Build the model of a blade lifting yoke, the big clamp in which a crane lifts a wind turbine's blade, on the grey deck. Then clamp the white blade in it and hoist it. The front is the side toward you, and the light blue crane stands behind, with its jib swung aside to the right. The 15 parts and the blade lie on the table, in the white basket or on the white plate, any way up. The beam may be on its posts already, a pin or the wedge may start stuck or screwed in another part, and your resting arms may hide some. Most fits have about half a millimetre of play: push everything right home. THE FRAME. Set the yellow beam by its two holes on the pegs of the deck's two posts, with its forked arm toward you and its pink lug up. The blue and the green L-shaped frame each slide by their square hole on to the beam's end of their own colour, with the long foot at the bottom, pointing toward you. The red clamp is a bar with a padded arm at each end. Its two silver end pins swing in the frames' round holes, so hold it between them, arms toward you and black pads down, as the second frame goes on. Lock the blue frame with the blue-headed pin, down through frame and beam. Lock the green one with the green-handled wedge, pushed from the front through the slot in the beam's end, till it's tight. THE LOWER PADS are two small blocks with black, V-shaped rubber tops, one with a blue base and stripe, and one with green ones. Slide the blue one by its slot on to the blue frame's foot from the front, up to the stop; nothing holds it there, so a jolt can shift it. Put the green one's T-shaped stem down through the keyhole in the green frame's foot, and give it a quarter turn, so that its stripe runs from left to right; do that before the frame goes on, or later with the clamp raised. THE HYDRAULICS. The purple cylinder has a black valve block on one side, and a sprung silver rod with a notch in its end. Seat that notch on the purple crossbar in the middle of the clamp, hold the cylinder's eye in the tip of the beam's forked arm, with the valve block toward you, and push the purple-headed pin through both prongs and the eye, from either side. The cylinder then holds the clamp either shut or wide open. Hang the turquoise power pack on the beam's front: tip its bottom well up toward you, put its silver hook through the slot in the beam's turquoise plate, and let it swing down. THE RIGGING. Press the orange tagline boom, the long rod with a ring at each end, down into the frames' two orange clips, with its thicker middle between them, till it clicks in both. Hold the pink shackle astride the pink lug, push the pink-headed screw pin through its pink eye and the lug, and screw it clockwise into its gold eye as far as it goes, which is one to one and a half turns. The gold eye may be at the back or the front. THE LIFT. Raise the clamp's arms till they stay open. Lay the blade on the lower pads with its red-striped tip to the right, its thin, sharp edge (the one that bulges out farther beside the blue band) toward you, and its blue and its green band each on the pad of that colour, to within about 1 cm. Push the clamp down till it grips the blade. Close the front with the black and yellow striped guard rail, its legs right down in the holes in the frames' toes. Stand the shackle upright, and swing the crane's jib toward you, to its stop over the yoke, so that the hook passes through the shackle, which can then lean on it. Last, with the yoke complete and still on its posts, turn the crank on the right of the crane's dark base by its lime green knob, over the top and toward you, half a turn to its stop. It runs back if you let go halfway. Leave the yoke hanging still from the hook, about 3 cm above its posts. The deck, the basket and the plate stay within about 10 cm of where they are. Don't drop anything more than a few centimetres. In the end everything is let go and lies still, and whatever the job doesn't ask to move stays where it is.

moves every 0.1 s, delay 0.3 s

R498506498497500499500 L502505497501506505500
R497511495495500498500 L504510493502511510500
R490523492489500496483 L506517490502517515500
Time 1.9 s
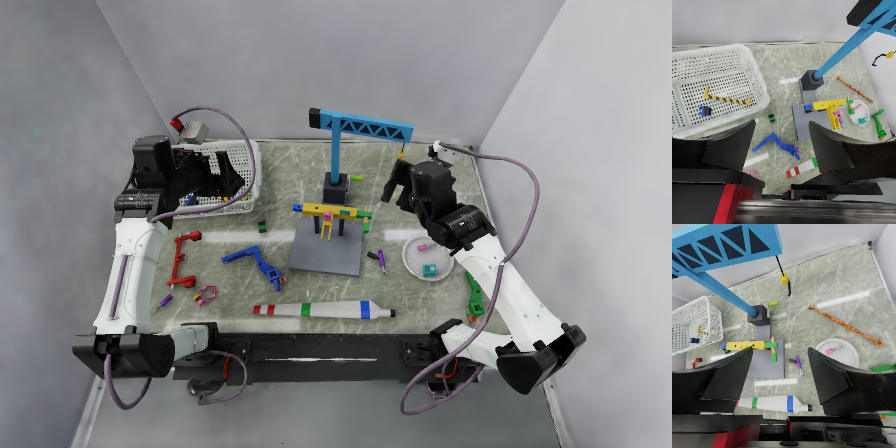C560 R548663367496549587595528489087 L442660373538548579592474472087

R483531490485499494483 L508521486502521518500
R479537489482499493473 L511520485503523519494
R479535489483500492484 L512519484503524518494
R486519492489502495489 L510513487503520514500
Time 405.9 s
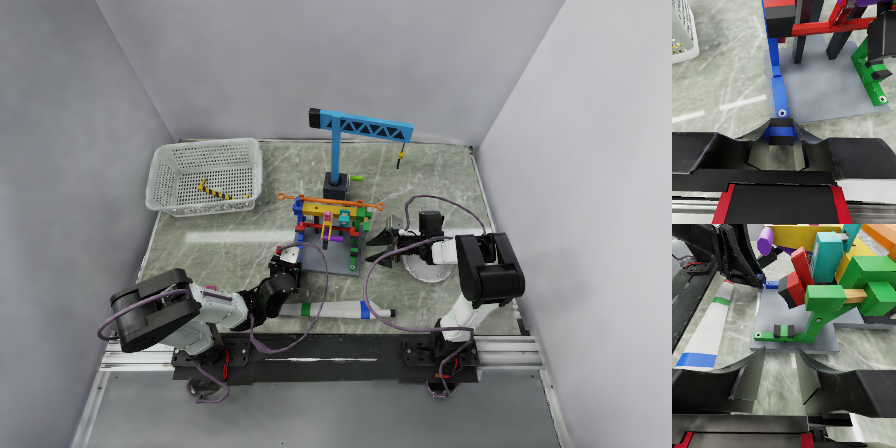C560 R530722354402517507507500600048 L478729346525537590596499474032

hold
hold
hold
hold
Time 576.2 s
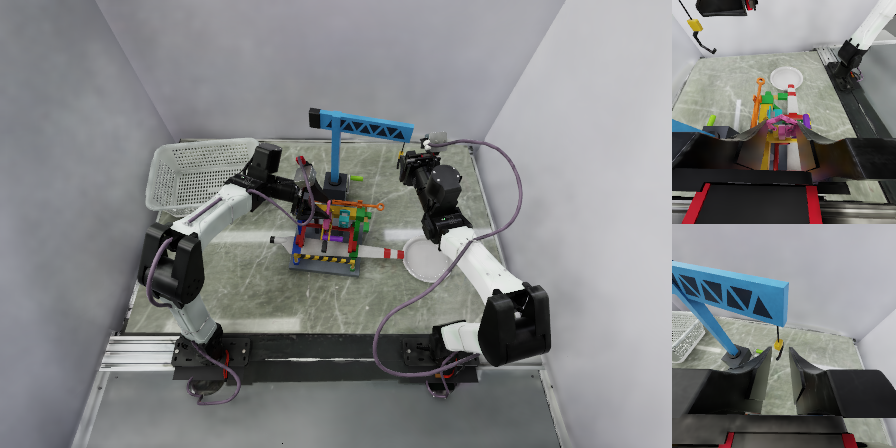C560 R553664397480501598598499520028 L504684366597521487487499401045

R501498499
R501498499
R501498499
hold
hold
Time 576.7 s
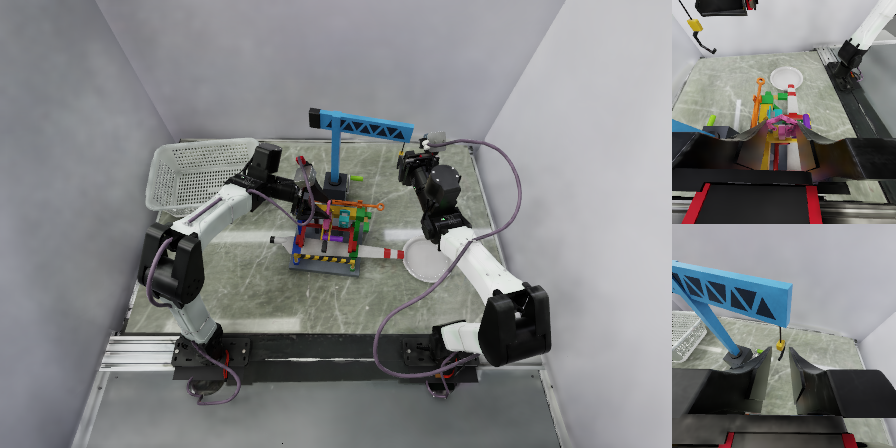C560 R552663397480501598598499520028 L504684366597521487487499401045

hold
hold
R500501503
R499500506501500501500
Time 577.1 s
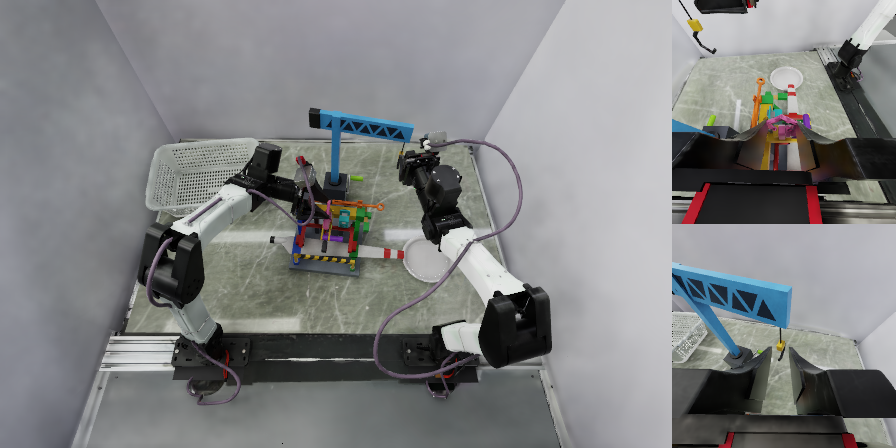C560 R552663397480500598598499520028 L504684366597521487487499401045

R497501512
R496501516
R496502519
R497503515
R497502513
R497500512
R497500514
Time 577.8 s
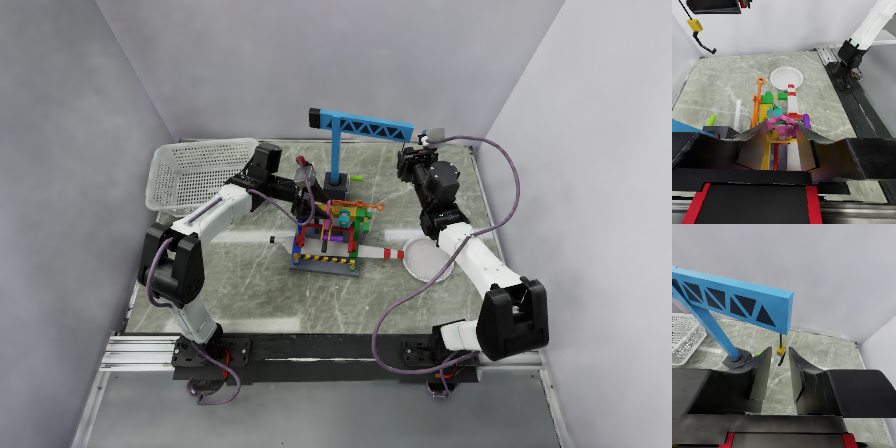C560 R552663400479500598598499521028 L504684366597521487487499401045

R497502513500500502500
R497503512
R497503511
R498503509
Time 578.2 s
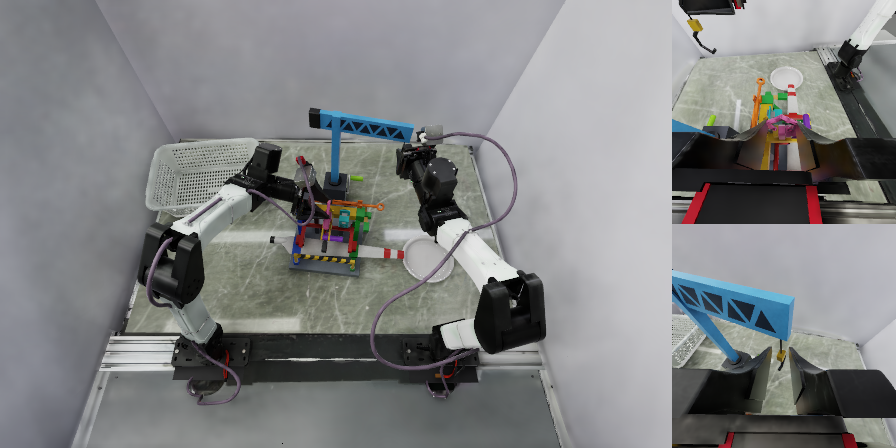C560 R551663402479500598598499521028 L504684366597521487487499401045

R499504508
R499504506500500501495
R499503506500500501495
R499503506500500501495
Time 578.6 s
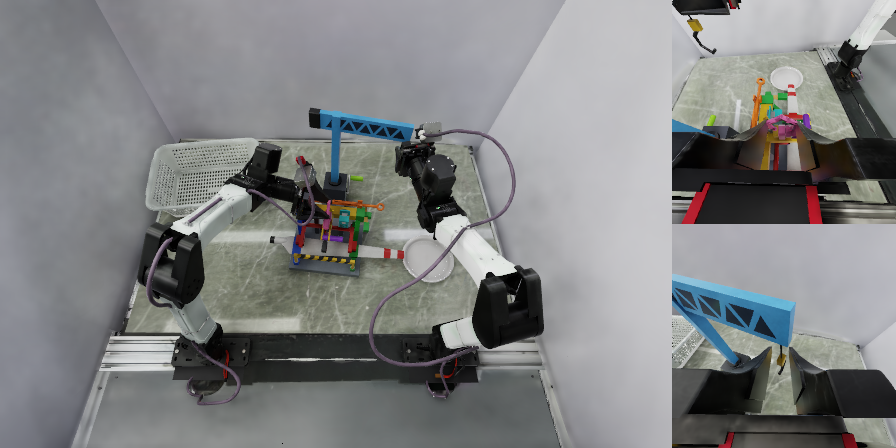C560 R551663404479500598598499521028 L504684366597521487487499401045

R499503506500500501492
R500503505500500501495
R500502503500500501492
R500499501501500502492
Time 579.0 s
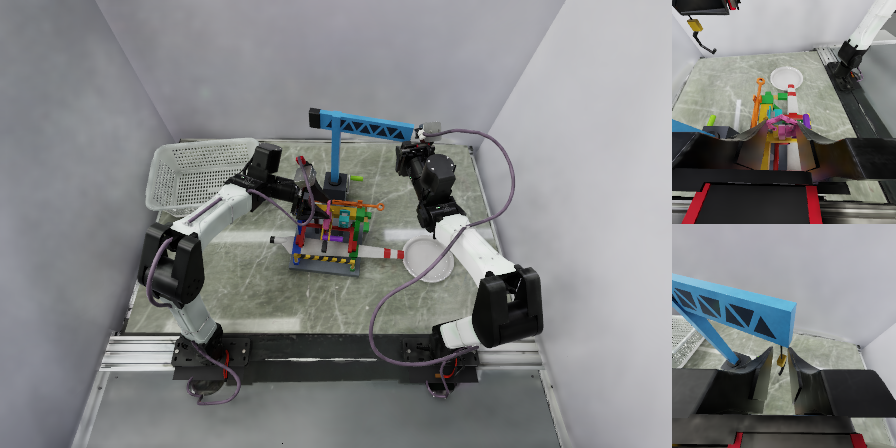C560 R550663404479500598598499521023 L504684366597521487487499401045

R499498500501500501495
R500499500501500501494
R500501500500500500495
R501502500499500500495
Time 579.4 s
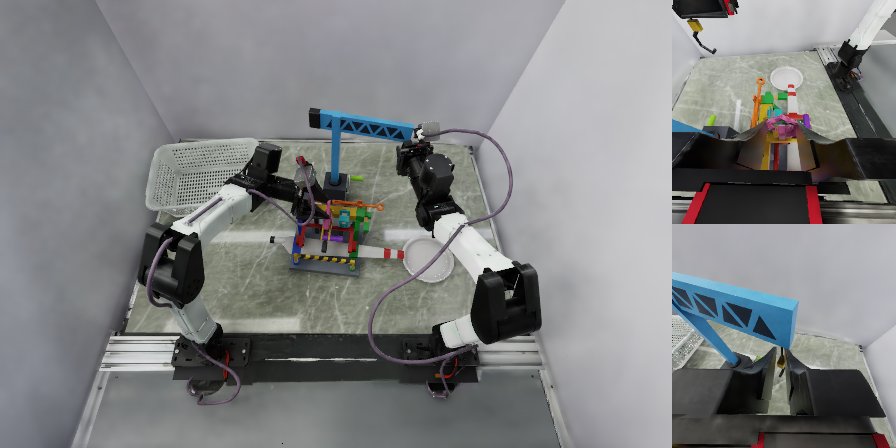C560 R550663405479500598598500521013 L504684366597521487487499401045

R499502499499500500495
R500502499499500500495
R499502499
R499502499
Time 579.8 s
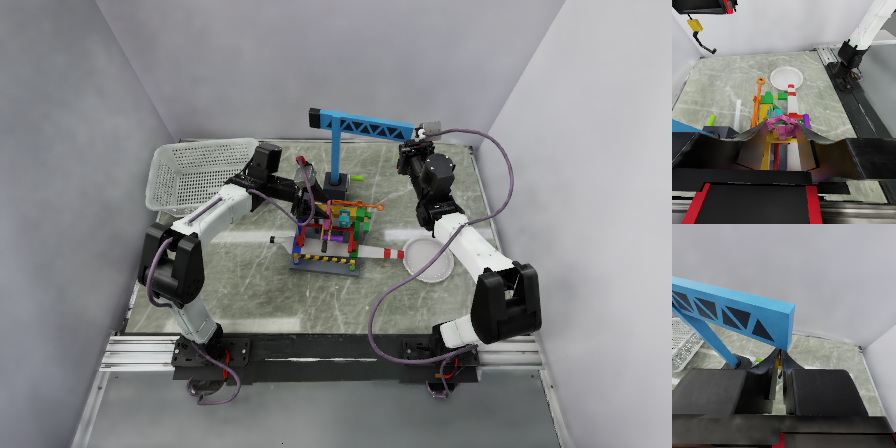C560 R550663406479499598598500521004 L504684366597521487487499401045

R499502499
R499502499499500500506
R499502499
R499502499
R499502499
R500502499
R499502500
R500502500
R500502500
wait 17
R497502494500499500500
R494503489499498500500
R491504476499496500500
R487505464499494500500
R482505455499492500500
R479505454499492500500
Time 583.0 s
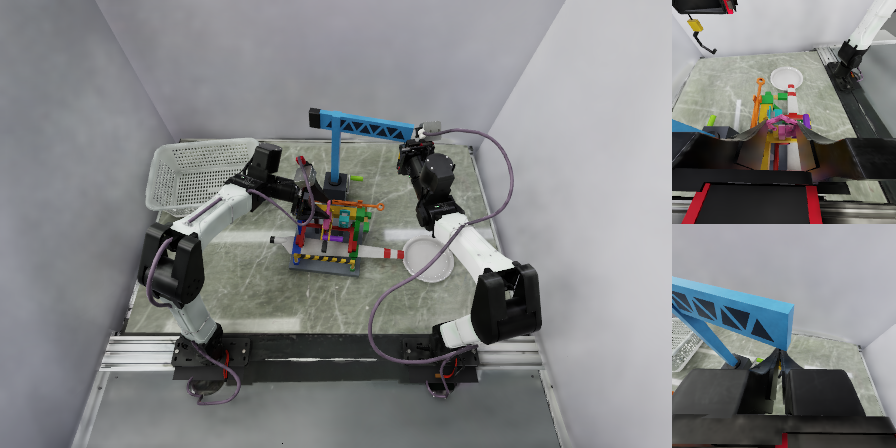C560 R550663405480500598598500520003 L505684366597521487487499401045

R476505457500492500500
R474504459500493500500
R470503462501492500500
R468503464501492500500
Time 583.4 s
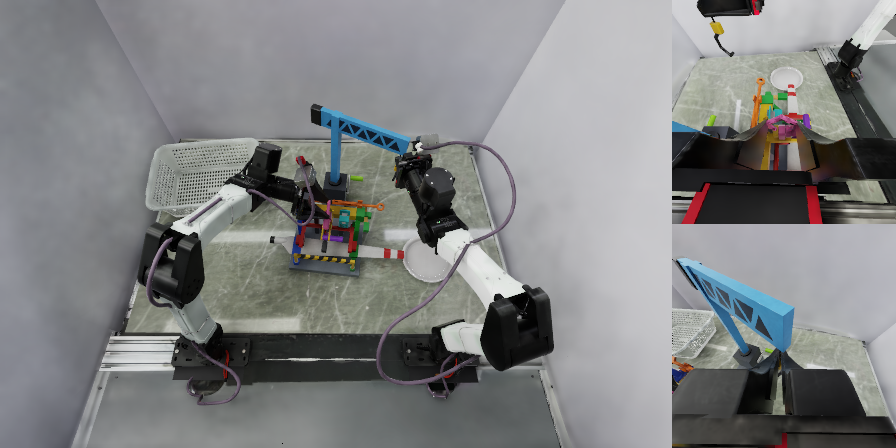C560 R546663393475501597597500525003 L505684366597521487487499401045

R465502467502492501500
R463501470502492501500
R461500474502492501500
R460500477502493501500
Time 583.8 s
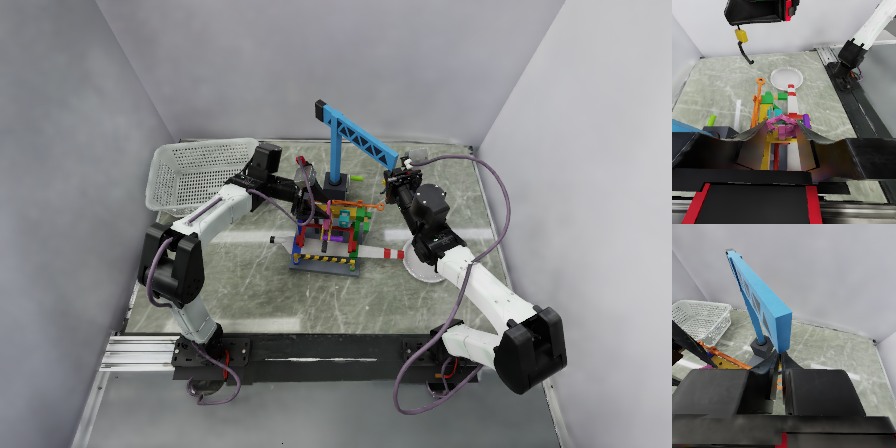C560 R537663381468502595595501532003 L505684366597521487487499401045

R473500486503495501500
R478499491503497501500
R479499493502497501500
R477499493502496501500
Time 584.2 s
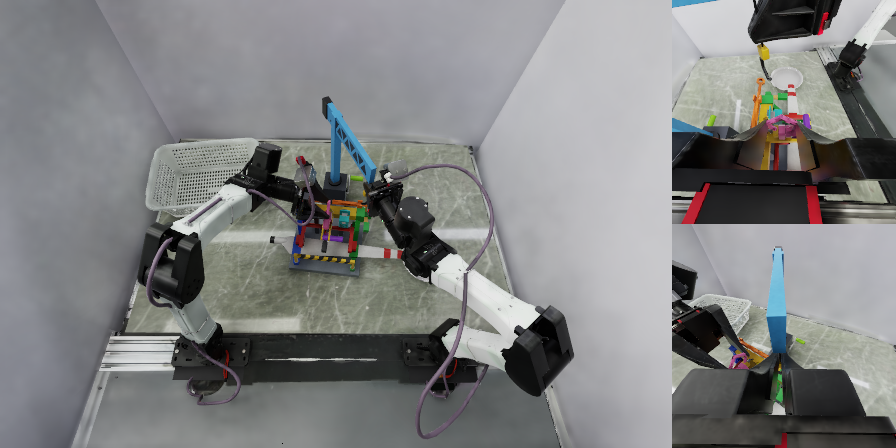C560 R523663373459502591591501541003 L505684366597521487487499401045

R477499494502495500500
R481499496502496500500
R481499497502496500500
R481499497502496500500
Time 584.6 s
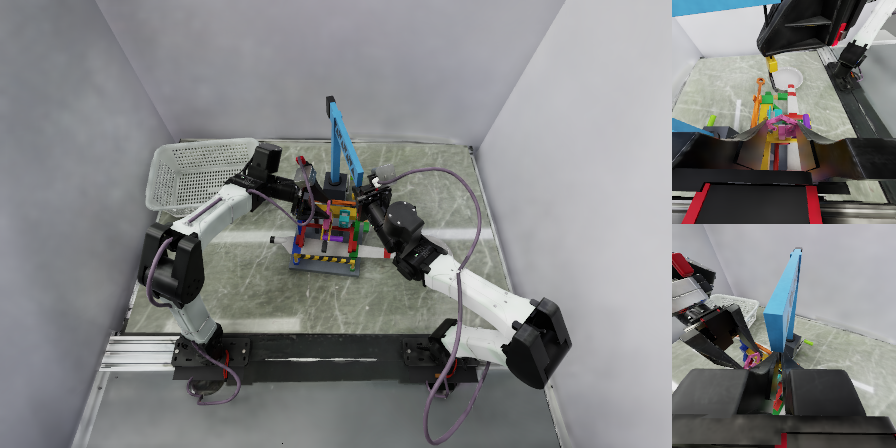C560 R517663370456501590590501544003 L505684366597521487487499401045

R481499498502496500500
R481499498502496500500
R481499499502497500500
R481499499502497500500
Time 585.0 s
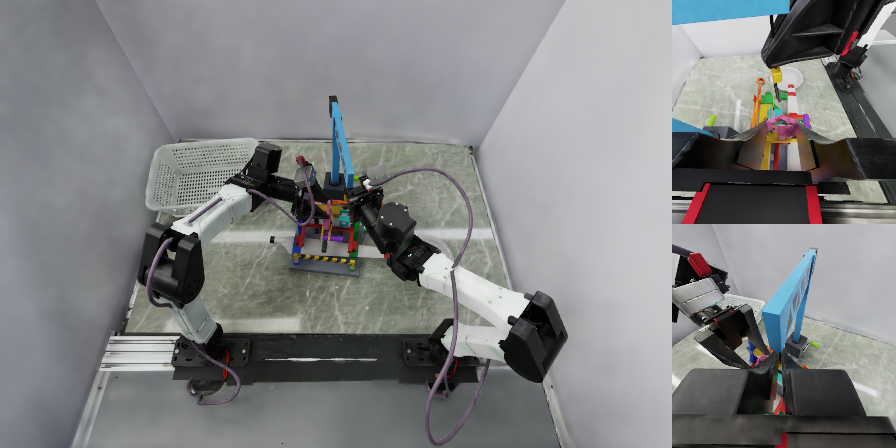C560 R512664369454501589589501546003 L505684366597521487487499401045

R482499500502497500500
R487499500502497500500
R488499501502497500500
R489499501502497500500
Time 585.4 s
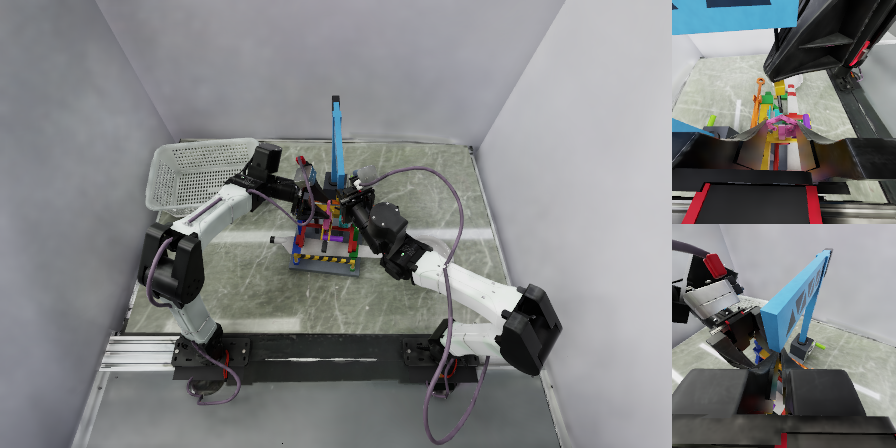C560 R507664369452501587587501548003 L505684366597521487487499401045

R487499501502497500500
R488499501502498500500
R488499501502498500500
R489499501502498500500
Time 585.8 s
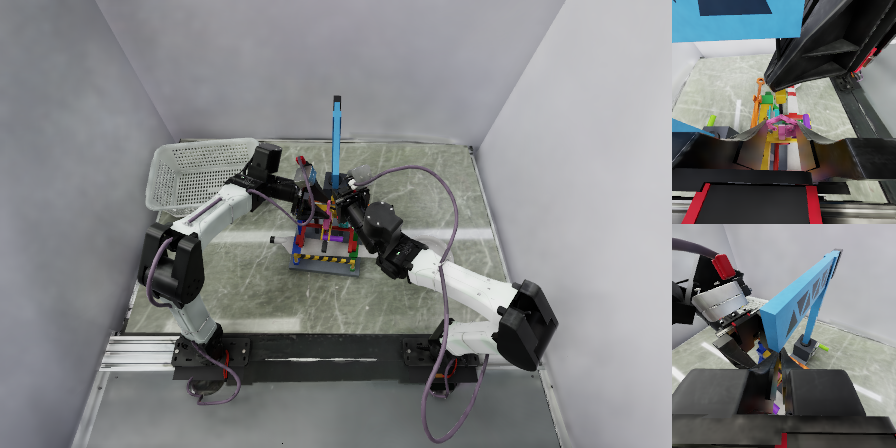C560 R504664369450501587587501550003 L505684366597521487487499401045

R490499501
R493499501
R495499501
R496499501
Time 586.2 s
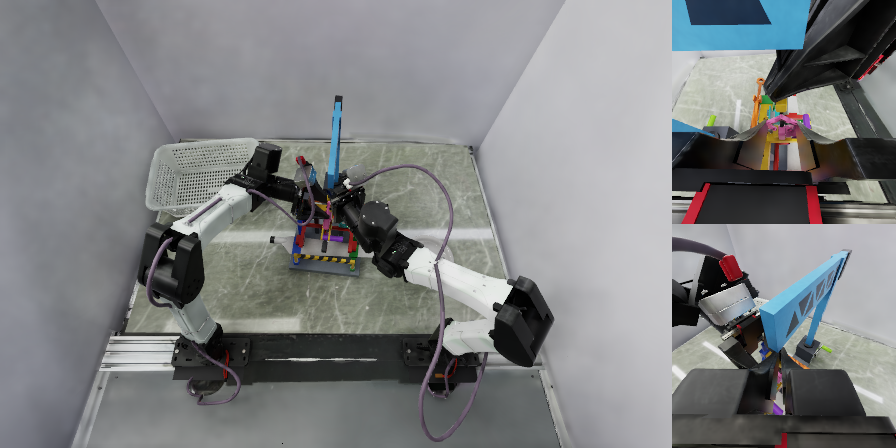C560 R501664369449501586586501551003 L505684366597521487487499401045

R496499501
R496499501
R497499501
R498499501
hold
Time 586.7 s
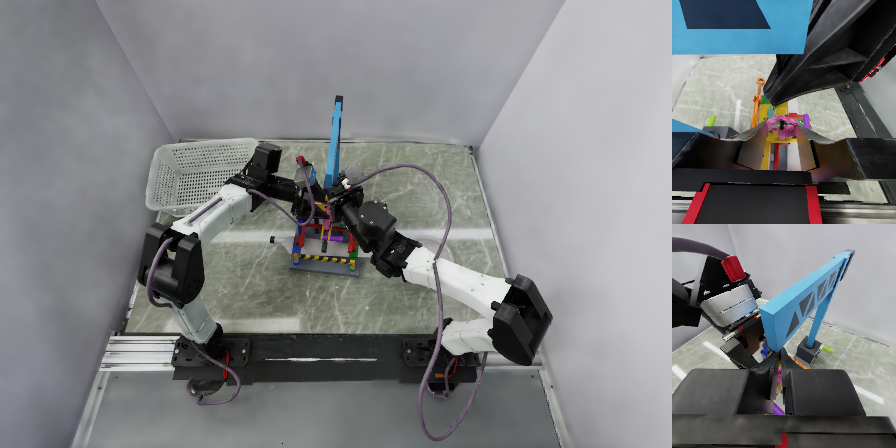C560 R501664369449501586586501551003 L505684366597521487487499401045

hold
hold
R499499500
hold
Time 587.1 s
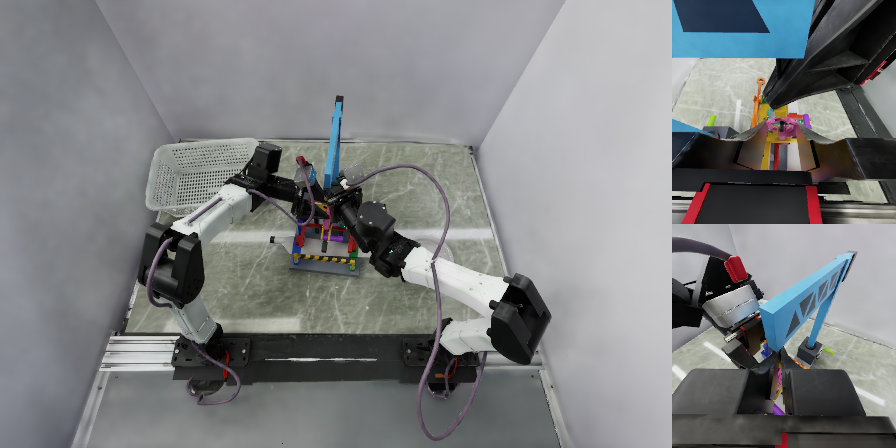C560 R500664369448500586586501552003 L505684366597521487487499401045

R498499500
R497498500
R497499500
R497498500
R497498500
R497498500
R498499500
R498498500
R497498500
R497498500
R499499500500499501514
R501500500500500500511
R502500499500500500519
R507496499501502501509
R508495500501502501507
R508495500
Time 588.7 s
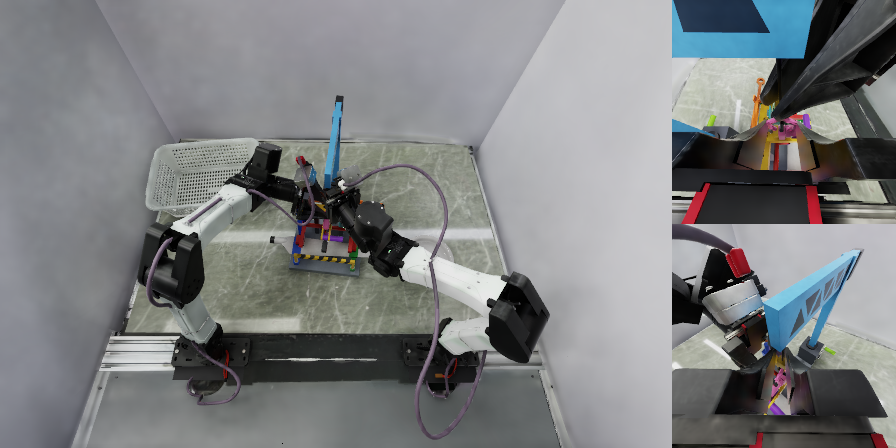C560 R499665369447501585585500553015 L505684366597521487487499401045

R510496496
R513497492500503501500
R518499483500503500500
R522499474500502499500
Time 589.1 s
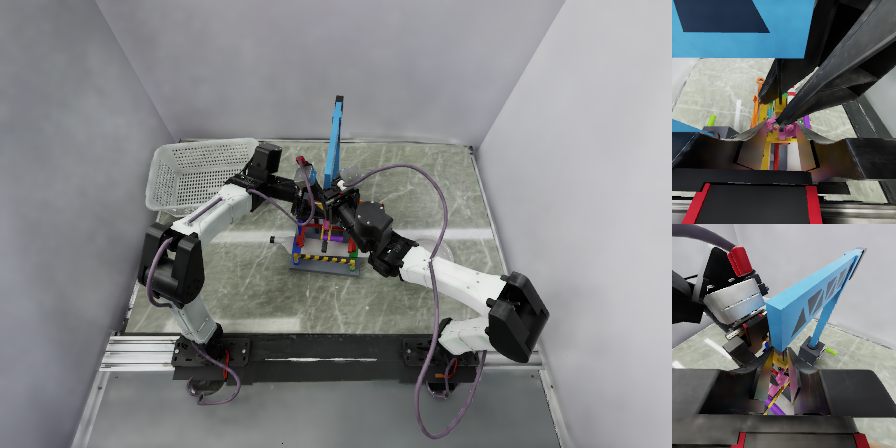C560 R498665369446501584584500554023 L505684366597521487487499401045

R525498473499499497500
R528498479499497495500
R531496486499492492500 L500501500
R534498489499488489500
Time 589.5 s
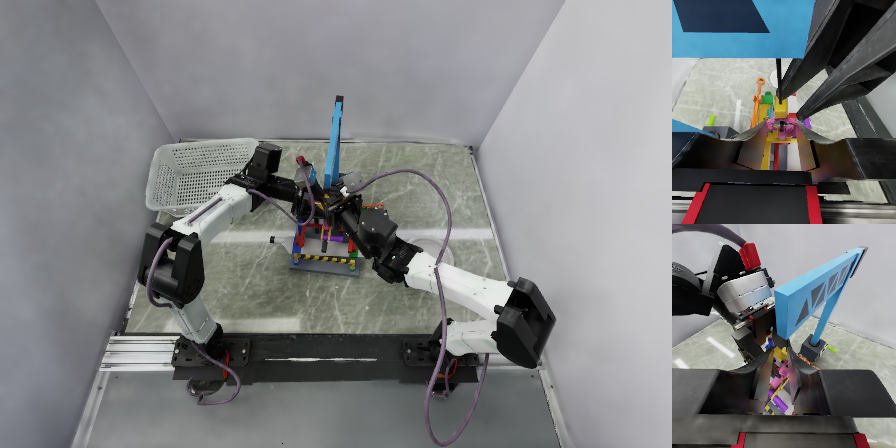C560 R500665364444501583583500556023 L505684366597521487487499401045

R541500497500486487507 L500501499500500501490
R542500499500484486507
R540502505502482486508 L500501500500500502490
R537502509503481487500 L500501500
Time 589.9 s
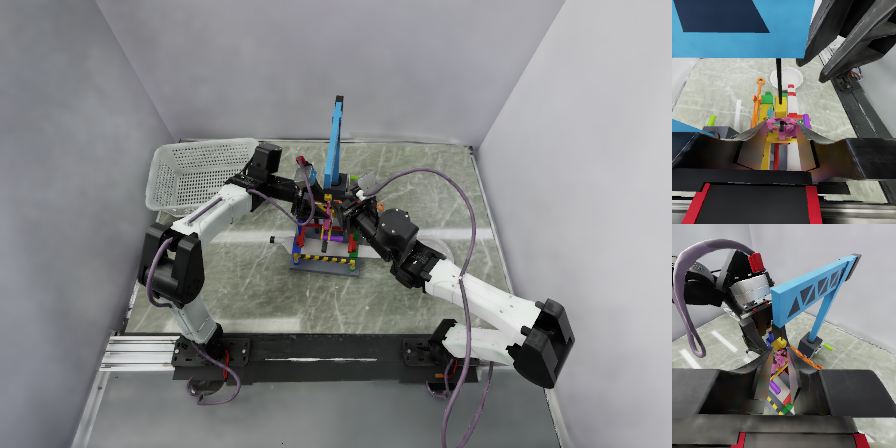C560 R508661360438503578578497562024 L505684366597521487487499401045

R524497505504484491500
R518498508505484492500 L500501500499499503490
R517502513505485491500 L500501500498499503490
R523506522505487490500 L500501500498499502490
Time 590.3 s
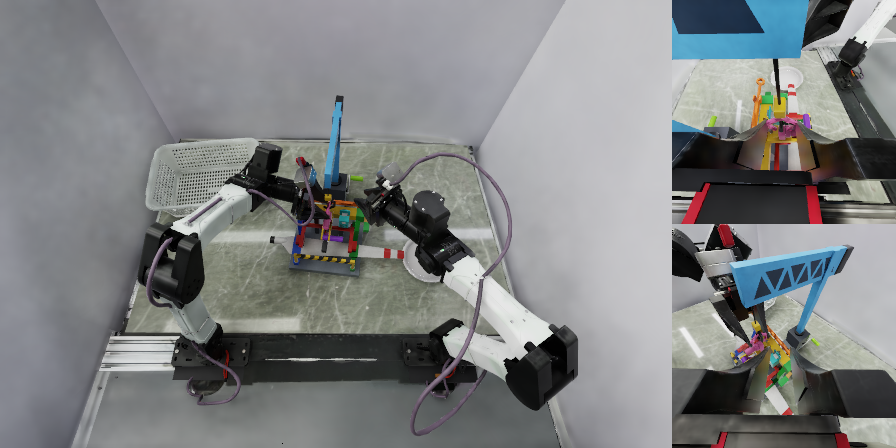C560 R522663365430511571570489571032 L505684366597522487487500401045

R526510528505490490508
R521511527506489491508 L500501500499499501490
R518513527506490491506
R515508522506492492500
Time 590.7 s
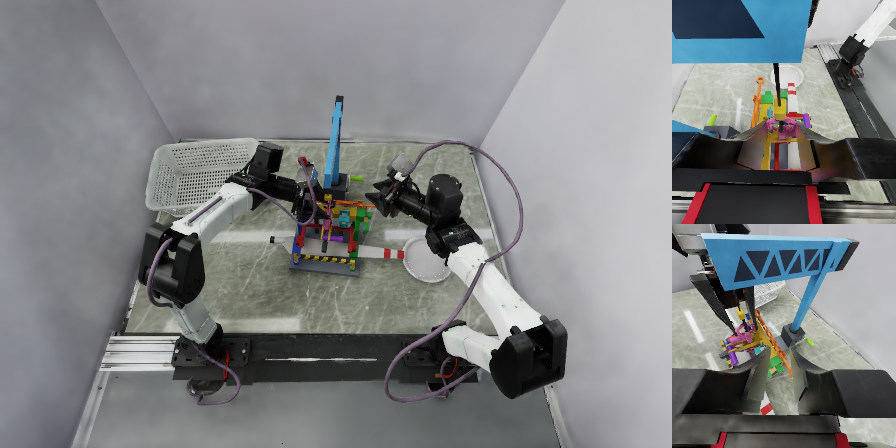C560 R529667372423516562560483578033 L505684366596524487487500401045

R514509523506493492500 L500501500499500502490
R513511524506493492500
R515516529505493492500
R514516524503495493500
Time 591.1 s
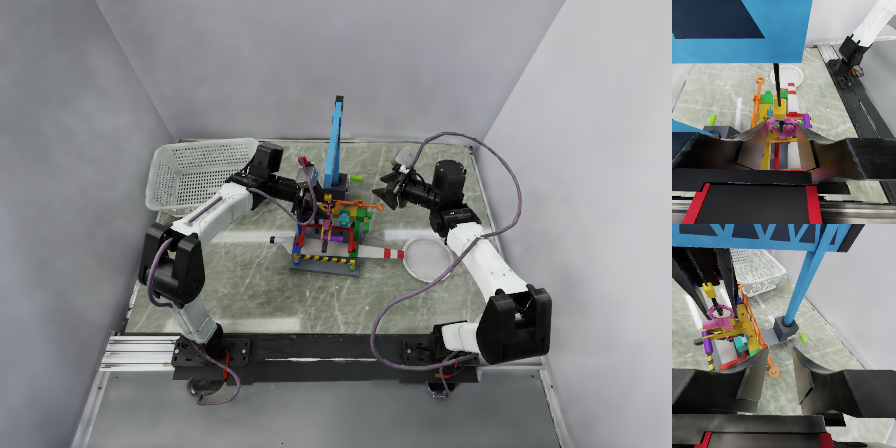C560 R533674381419522555551479583039 L505684366596524487487499401045

R512518523502495493506
R509517523503494493506 L500501500501500501490
R508520528503494492505
R509518522502496493500
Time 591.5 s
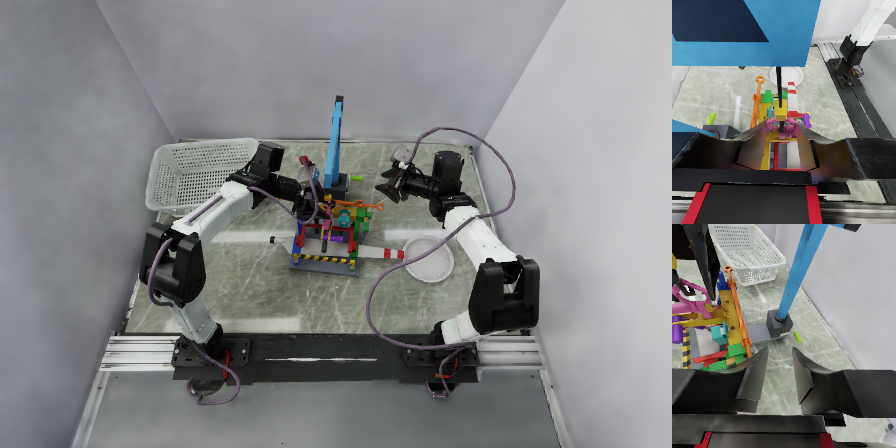C560 R536682389417526550544475586040 L505684366596525487487499401045

R508521520501495493500
R507521521502495493500
R506523527502494493500
R507519519501496494500
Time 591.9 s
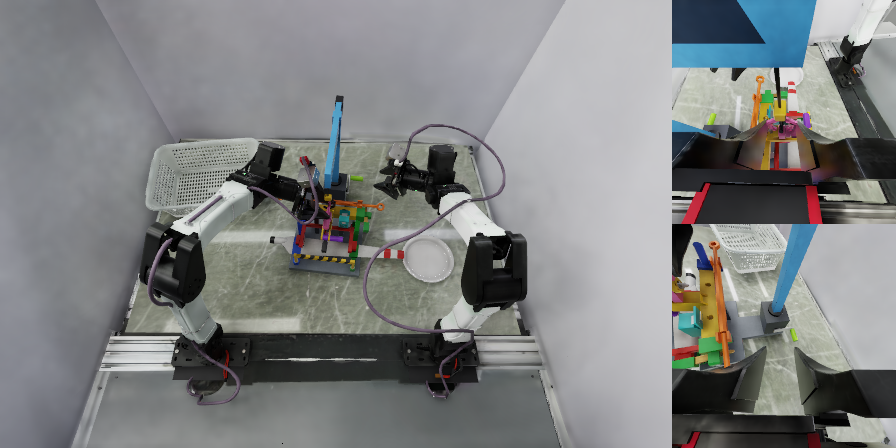C560 R536690397416531544537472589045 L505684366596526487487499401045

R505522517500495494500 L500501500500500502490
R503521518501494494500
R500522524502493494500
R498529523500492493500 L500500500
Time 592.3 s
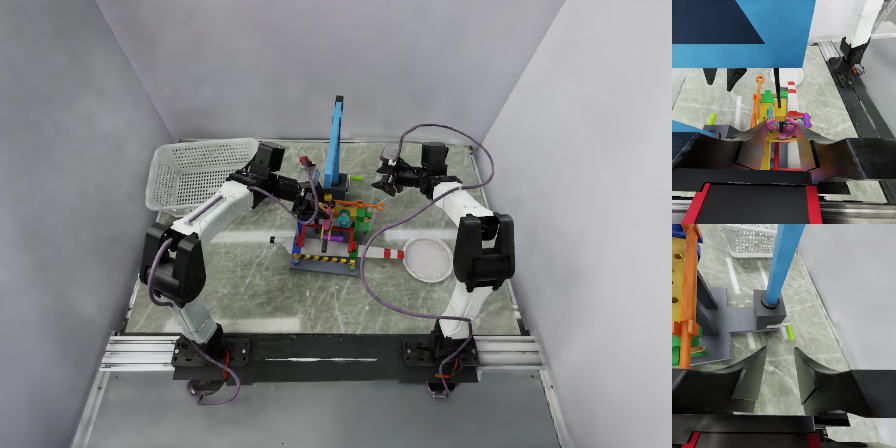C560 R536699405415536540530470591045 L505684366596526487487499401045

R497530518499493493500
R497522513499493494500
R497515508500494495500
R496510506500495496500
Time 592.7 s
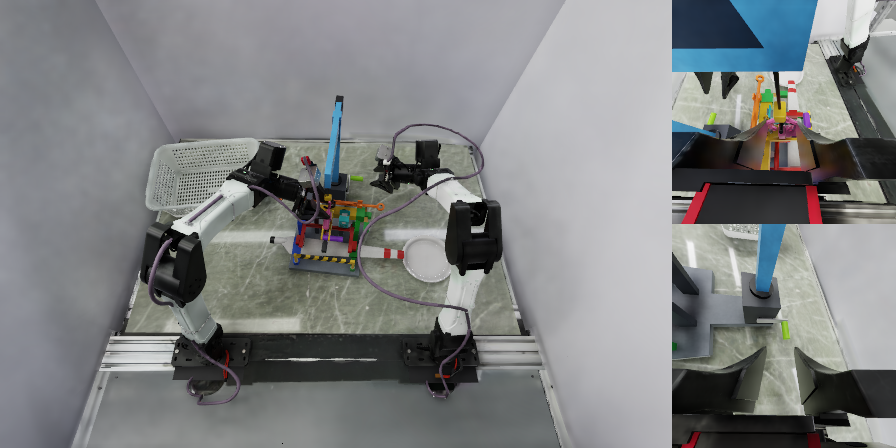C560 R535708414415540535523467592045 L505684366595527487487499401045

R495508504500495496500
R496507503500496497500
R497506502499496497500
R498504501499497497500
